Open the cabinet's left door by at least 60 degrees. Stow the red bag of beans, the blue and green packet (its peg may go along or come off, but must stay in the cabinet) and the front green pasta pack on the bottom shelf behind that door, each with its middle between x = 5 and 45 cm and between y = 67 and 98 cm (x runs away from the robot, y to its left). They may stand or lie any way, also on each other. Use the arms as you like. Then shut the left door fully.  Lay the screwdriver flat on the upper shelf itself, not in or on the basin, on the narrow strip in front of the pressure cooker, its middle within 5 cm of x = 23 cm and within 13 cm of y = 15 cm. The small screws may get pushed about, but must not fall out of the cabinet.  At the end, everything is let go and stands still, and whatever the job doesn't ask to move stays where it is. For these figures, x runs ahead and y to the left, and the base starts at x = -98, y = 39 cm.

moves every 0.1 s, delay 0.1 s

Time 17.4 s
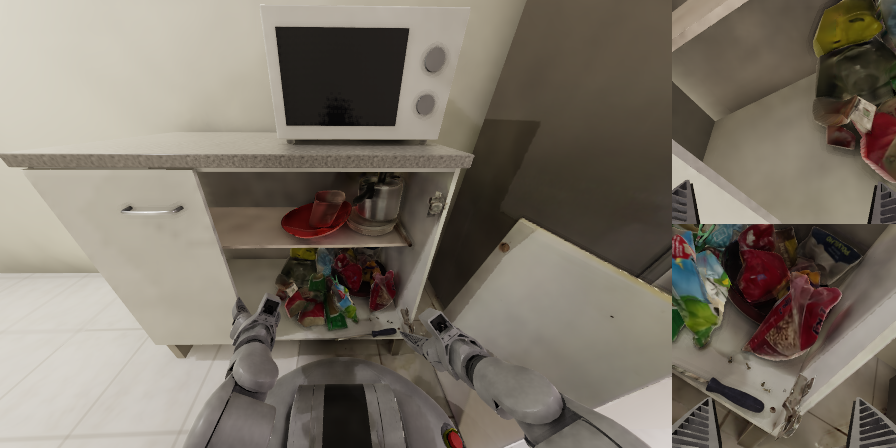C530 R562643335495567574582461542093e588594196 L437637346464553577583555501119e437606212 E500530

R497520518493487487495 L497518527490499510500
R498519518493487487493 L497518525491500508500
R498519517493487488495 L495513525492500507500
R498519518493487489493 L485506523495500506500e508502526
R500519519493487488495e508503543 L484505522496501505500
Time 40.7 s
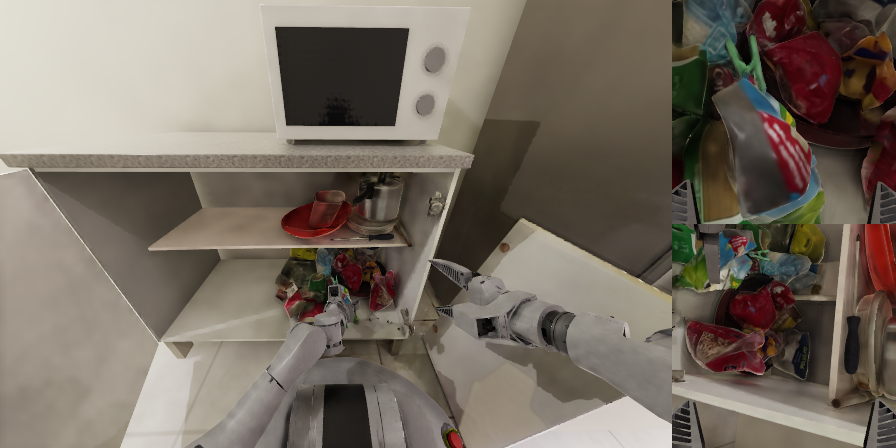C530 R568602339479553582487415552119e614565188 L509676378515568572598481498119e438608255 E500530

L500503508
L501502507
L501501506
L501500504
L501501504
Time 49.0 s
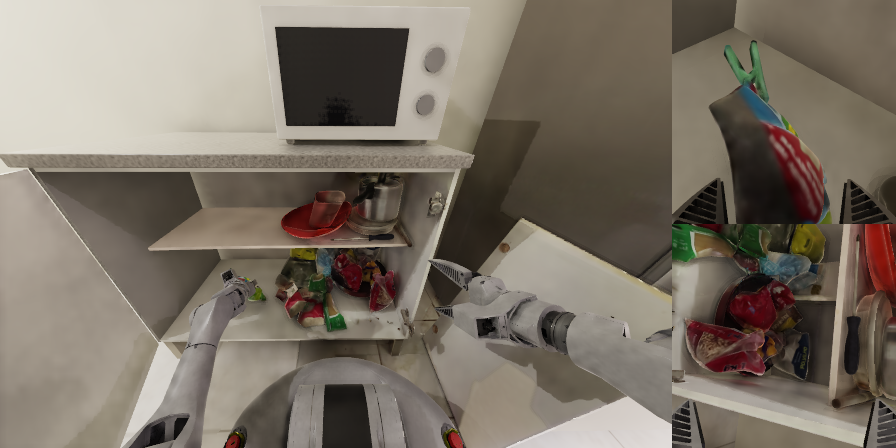C530 R568602339479553582487415552119e614565188 L395676400470564571582479553081e427606255 E500530

L491501536500504501490e493484536
L491500531e494484533
L493500526500502501490e495485528
L496499521500503501490e495486523
L497498517500503500490e496488518
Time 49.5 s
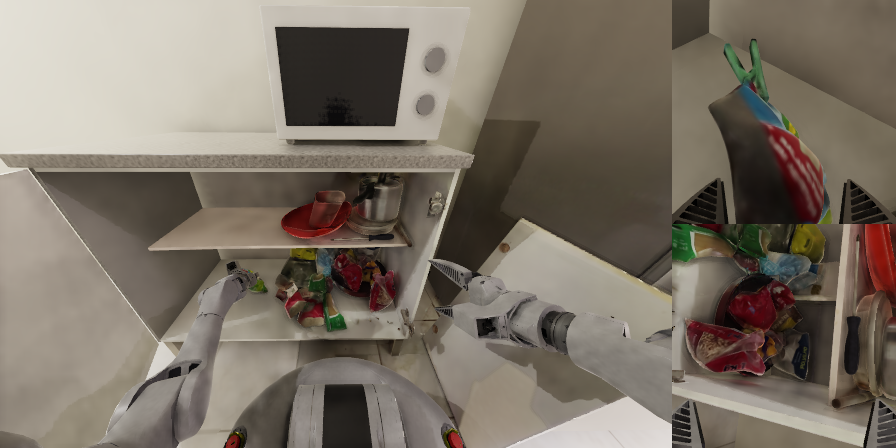C530 R568602339479553582487415552119e614565188 L392678414473564572585480549081e424599271 E500530

L497498512e497491514
L497498508e498494508
L498498504e499497504
L499498502
L499498501
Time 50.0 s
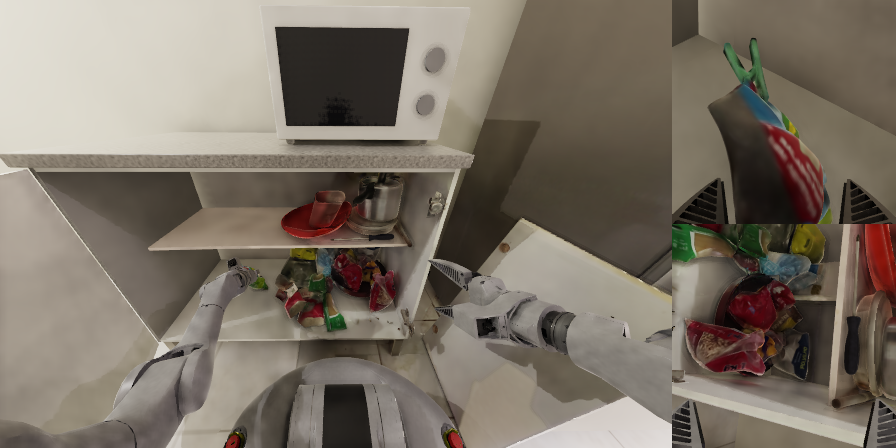C530 R568602339479553582487415552119e614565188 L391678419475564572586479548080e423595276 E500530

L499498501
L499498501
L499498501
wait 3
L500499500500500500540
L500499500500500500540
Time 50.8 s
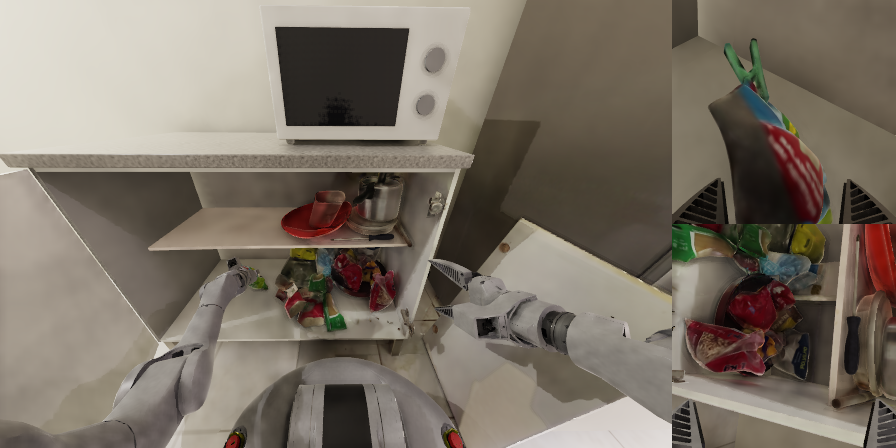C530 R568602339479553582487415552119e614565188 L391678419475564573586480547083e423596276 E500530

L501498498500500500533
L502499495500500500508
L506497481
L511493469
L512496470
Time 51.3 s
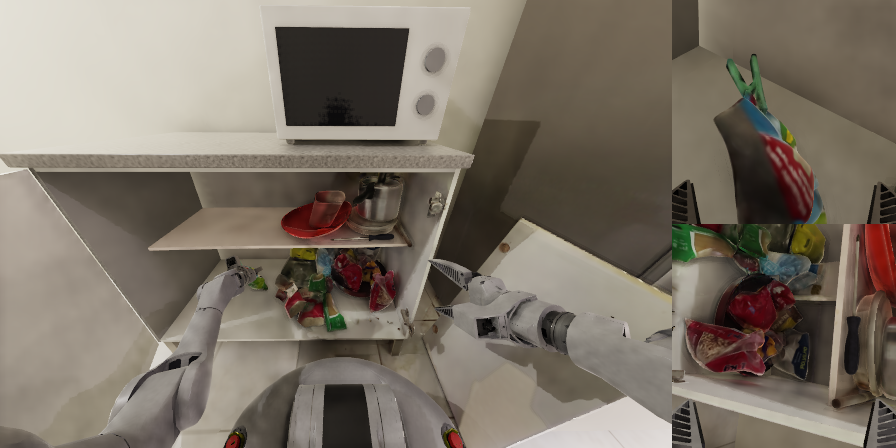C530 R568602339479553582487415552119e614565188 L392674416474563574586481547119e424598271 E500530

L518491466500501499500
L524481460
L530476459501501501500
L534473463502501501500
L538472465503502500500
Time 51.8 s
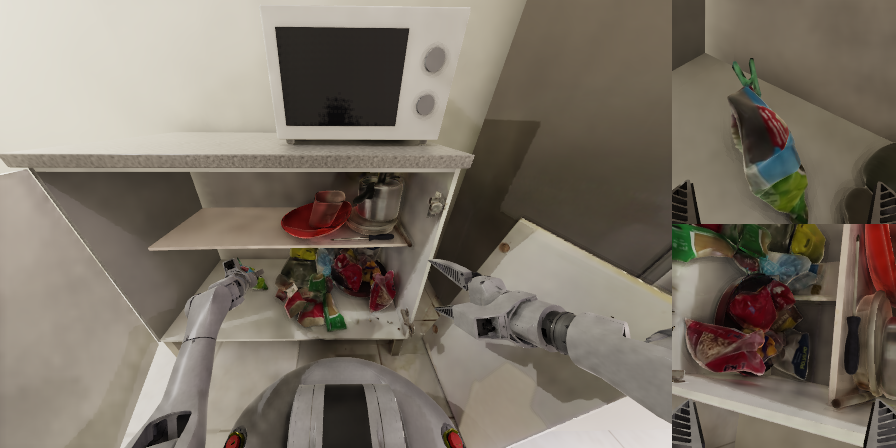C530 R568602339479553582487415552119e614565188 L402661400474560576587481545119e430607252 E500530

L538470466503502501500
L536470466503502501500
L536470467503502501500
L535470466503501501500
L534469466503501501500
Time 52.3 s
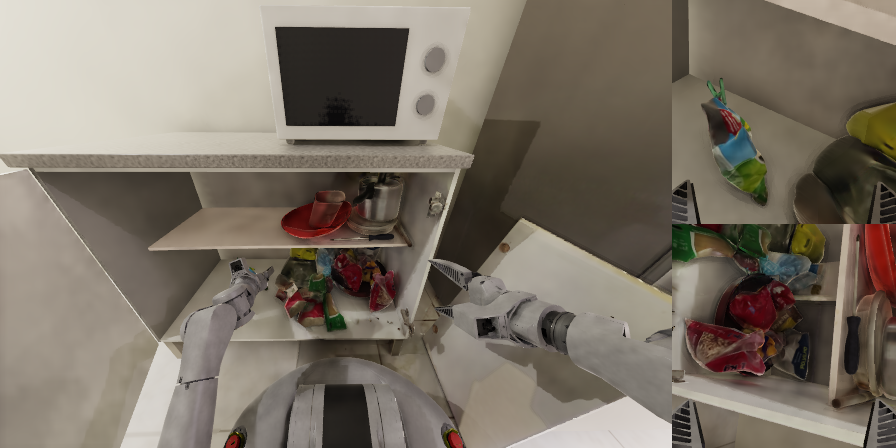C530 R568602339479553582487415552119e614565188 L421643386475553581589480540119e439611235 E500530

L530471468502501501500
L528472469502501501500
L520481477
L512490483501500501500
L505497491e497498492
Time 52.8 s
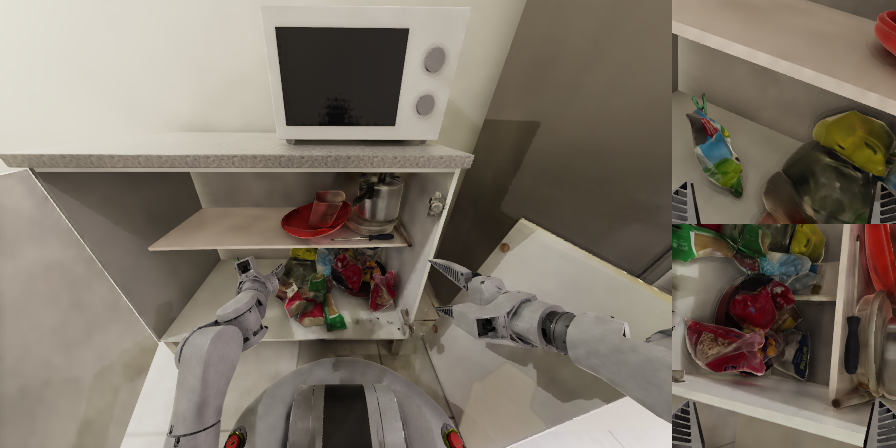C530 R568602339479553582487415552119e614565188 L436628374476548584591480537119e445610224 E500530

L500501495
L500502498
L501502498
L501502498
L501503498
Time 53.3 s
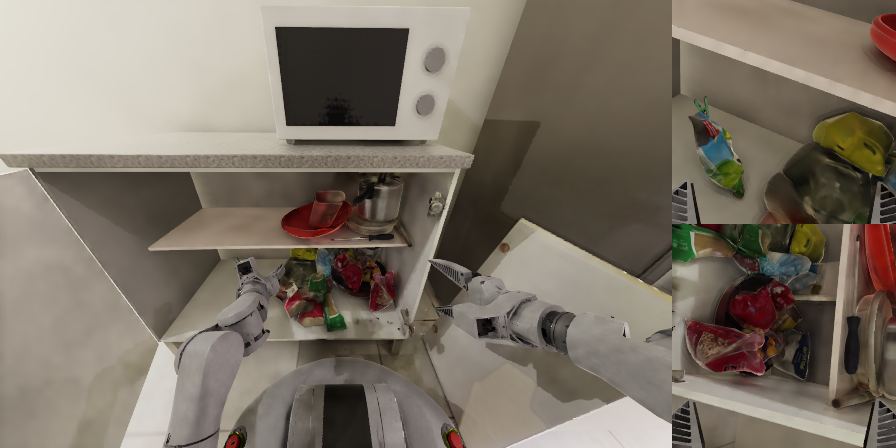C530 R568602339479553582487415552119e614565188 L436627373476548584591481537119e444610222 E500530

L500502499
hold
hold
L502507501498500499500e502501503
L510522503495500499500e507502508
L520542505492500498500e514503514
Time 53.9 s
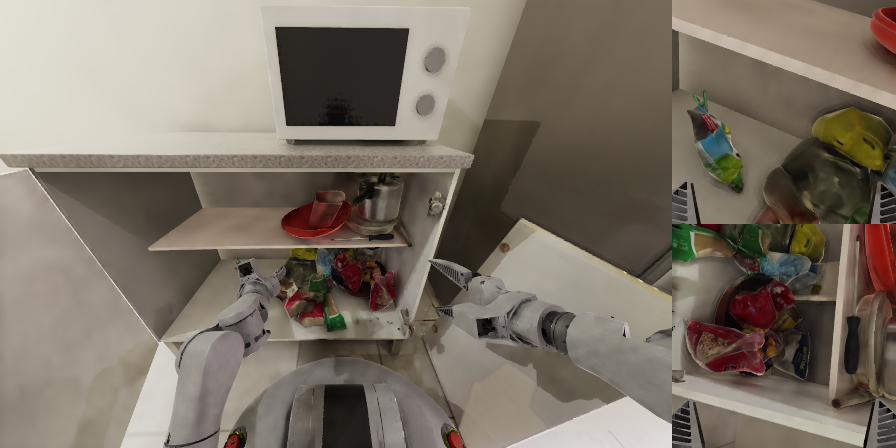C530 R568602339479553582487415552119e614565188 L437630372476550583591480538119e445610223 E500530

L534558507489500498500e521503520
L547566507486501498500e526502527
L560567505485503498500e529501531
L570562502485505500500e531498532
L576554499486507501500e531496533
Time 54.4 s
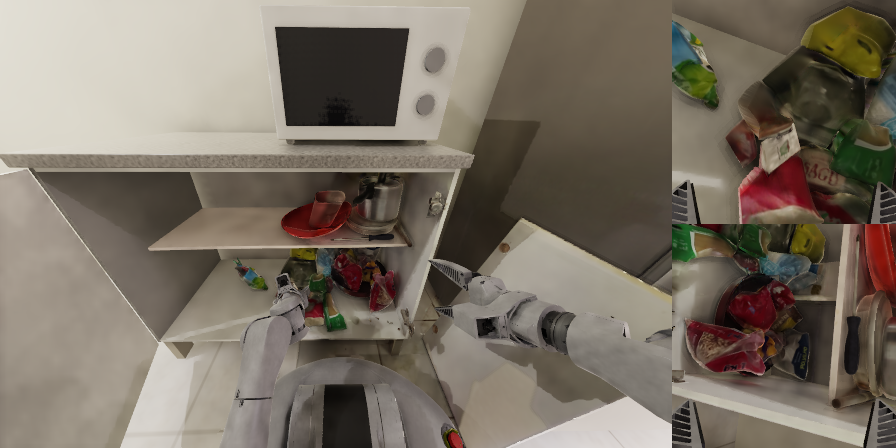C530 R568602339479553582487415552119e614565188 L460661374481569570591487538119e456611234 E500530

L576543497488508502500e530493531
L570532495490509504500e528492529
L560521495492509504500e523491525
L545512496495507504500e518492519
L527505498497504503500e511495512
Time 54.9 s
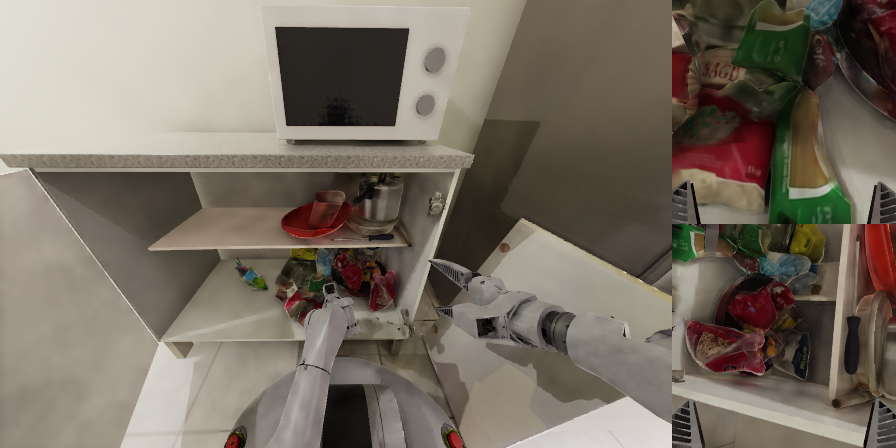C530 R568602339479553582487415552119e614565188 L494681371486580558596498526119e468608248 E500530

L511500501e505497506
L503498503
L501498502
L501498502
L501498502
L501499502
L500499501
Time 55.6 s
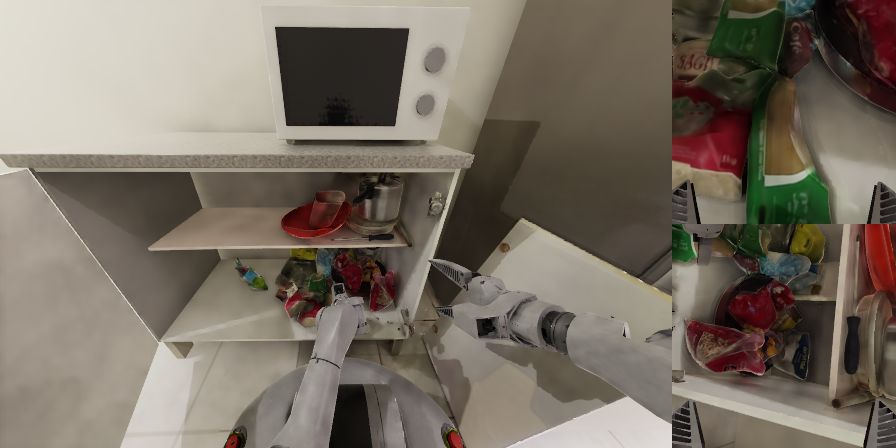C530 R568602339479553582487415552119e614565188 L499682371486581556597500524119e470607251 E500530

hold
hold
L499506506502500500494
L498513511502501500494
L496522516502501501480
L494524520502501501484
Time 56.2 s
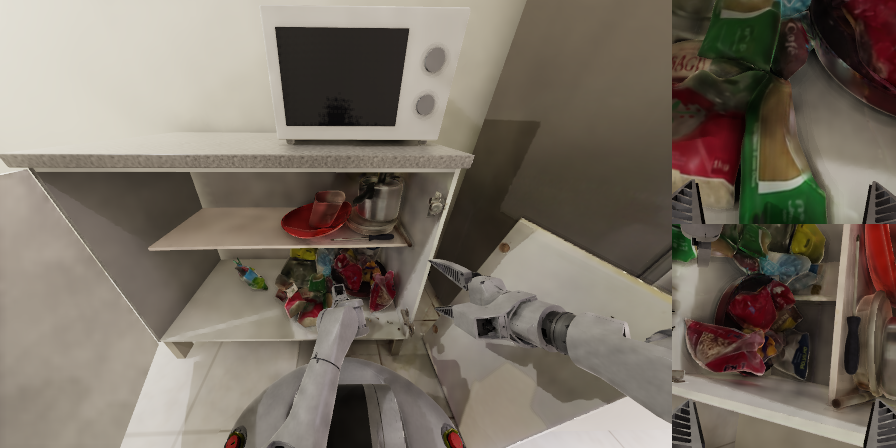C530 R568602339479553582487415552119e614565188 L500685374487580558597499523107e469607253 E500530

L493520517502500501494e481499521
L493516514e482499521
L490515513
L493514510
L496509505
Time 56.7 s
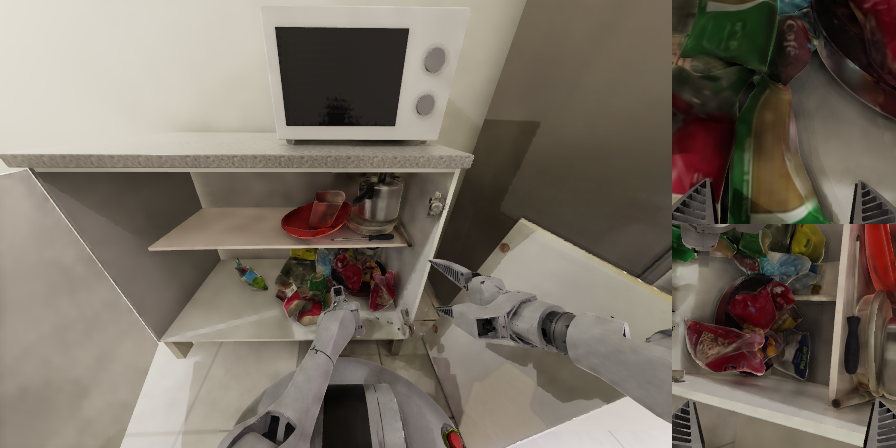C530 R568602339479553582487415552119e614565188 L498693382486578561597500523095e463606262 E500530

L495509503
L495509504e490498510
L495509504e489498512
L492507505
L493505504
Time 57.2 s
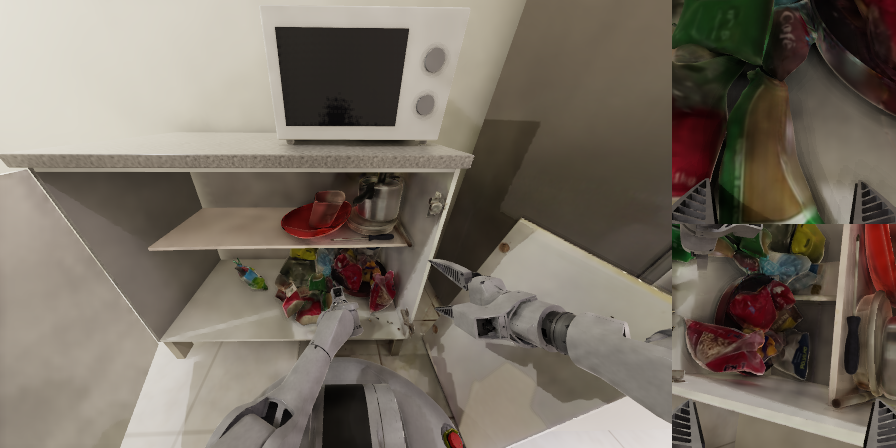C530 R568602339479553582487415552119e614565188 L498697384487579560597499522095e461605267 E500530

L496504503
L497505503
L497506503
L497505502
L497503501e493499505
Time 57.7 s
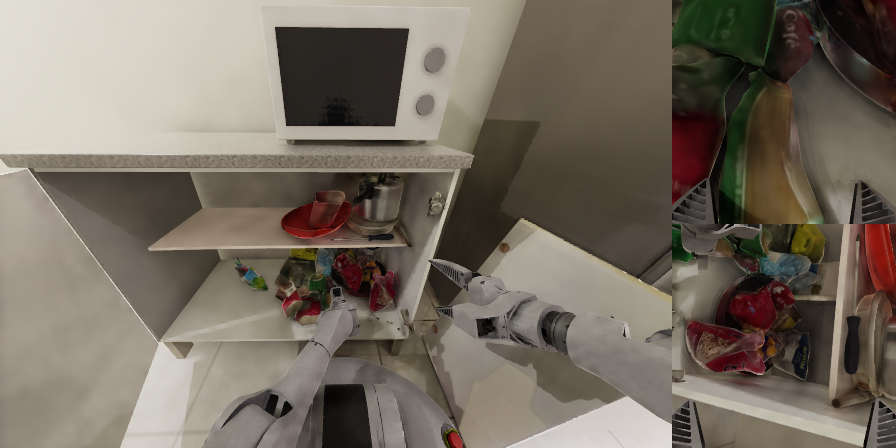C530 R568602339479553582487415552119e614565188 L497699385486579560597500523095e461604269 E500530

L497502500e493500504
L496501501
L497501500
L497501500
L498501500
L498501500
L498501499
hold
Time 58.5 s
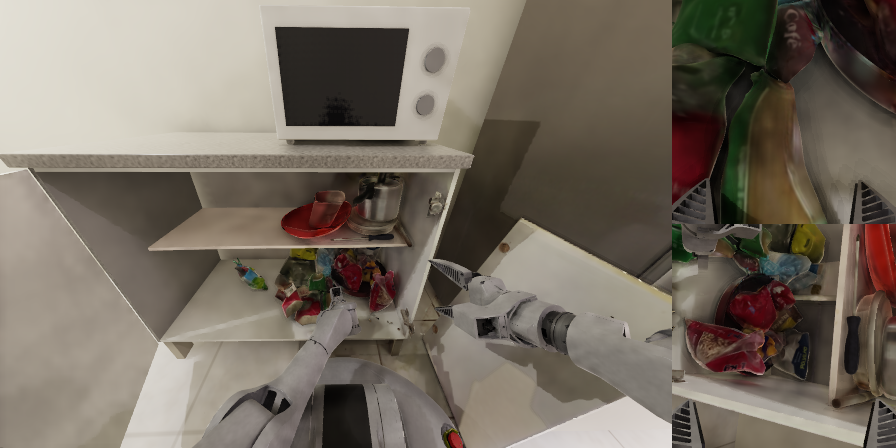C530 R568602339479553582487415552119e614565188 L497700386486579560597500523095e459603271 E500530

hold
hold
hold
L500500500500501500460
L500500500500501500460
L502500499500501500460
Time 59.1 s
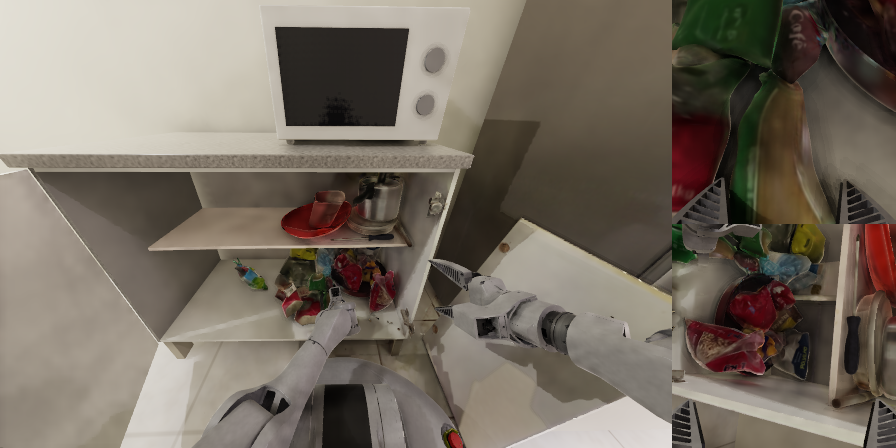C530 R568602339479553582487415552119e614565188 L495700386486579560597500523073e459603270 E500530

L503500500500500500460
L503500500500500500460
L502500500500501500460
L502496496
L504491492
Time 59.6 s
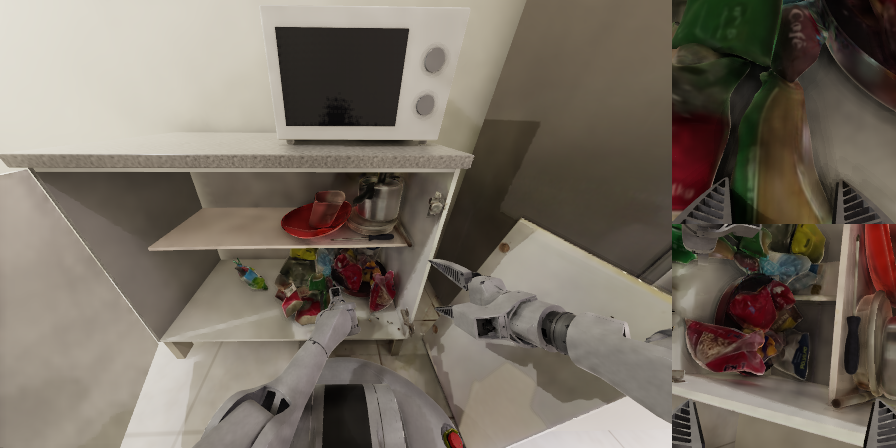C530 R568602339479553582487415552119e614565188 L496700385486579560597500523070e459604269 E500530

L502479487501501500490
L500469483502503500490
L494458483504506500490
L488452485505508501490
L484448487505509501490
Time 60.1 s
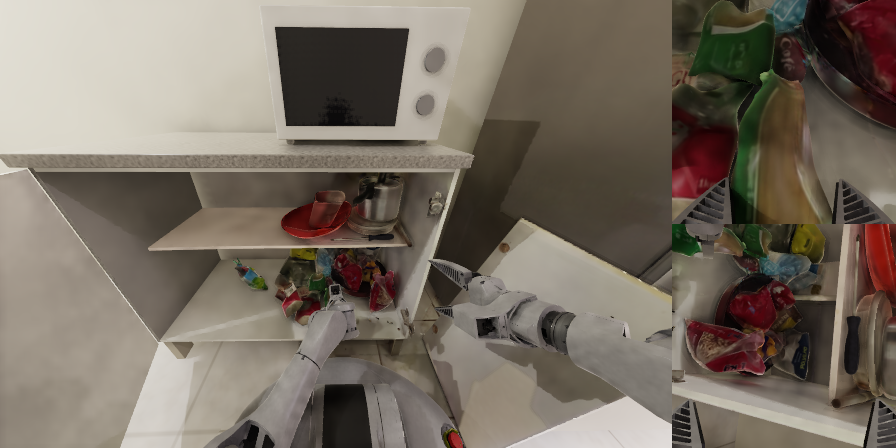C530 R568602339479553582487415552119e614565188 L496684379490576564599499516070e454608258 E500530

L485447488505510501490
L483448490505510501490e482504475
L484450490505510500490e484503478
L489463492504506500490
L493476495503504500490
